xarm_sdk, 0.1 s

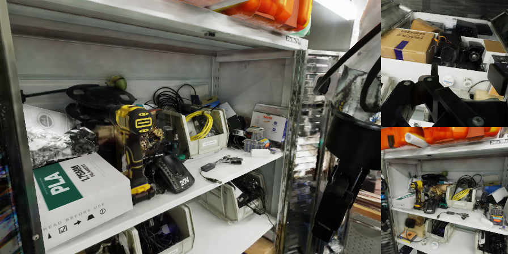R 320 146 89, 23 -11 -97, -27 95 -17, 66. Camera 163 460 287, 86 -46 -21, -47 -88 1
arm.set_servo_cartesian([319.7, 146.3, 89.0, -170.0, 11.0, -162.3])
arm.set_gripper_position(633)

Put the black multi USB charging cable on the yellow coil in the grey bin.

arm.set_servo_cartesian([368.6, 143.3, 89.0, -164.4, 5.1, -150.1])
arm.set_gripper_position(509)
